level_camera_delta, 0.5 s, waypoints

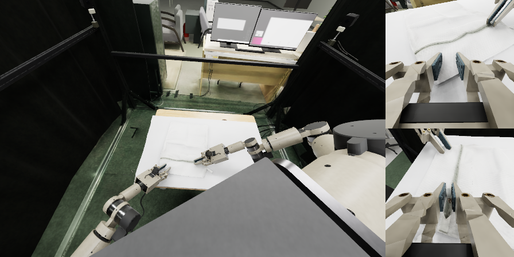R 57 709 321, -78 62 -6, -8 0 100, 10. L -114 724 289, 47 57 68, 82 0 -57, 25. Base. Head -27 52. Camera 743, 4 78 62, 100 -5 0

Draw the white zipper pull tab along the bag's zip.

R410500509500500500490 L500502499499500500499 B500500503 E500500
